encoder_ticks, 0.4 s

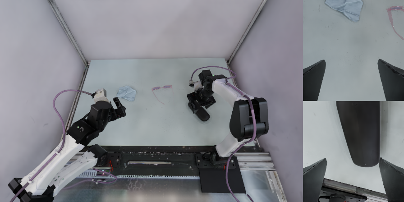R joints 9 98 69 -56 -5 -15, 287 -255 75, 9 11 -99, 40 -91 -6, 85. L joints -34 39 39 -37 -25 -38, 221 218 186, 84 -6 -54, 13 -95 30, 85. Camera -122 12 854, 51 3 -86, 1 -100 -3
2148,3160,2838,1407,1987,1882,85,1661,2492,2492,1623,1764,1619,85

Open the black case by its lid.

2165,3243,2923,1327,2047,1770,85,1661,2492,2492,1622,1764,1619,85
